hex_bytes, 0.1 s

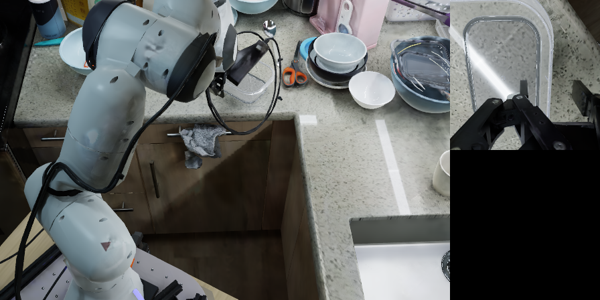R 5 1091 1024, 11 98 14, -60 18 -78, 52. Camera 1137, 0 81 59, 100 0 0

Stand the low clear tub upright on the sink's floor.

7FD8047FC80080080073C
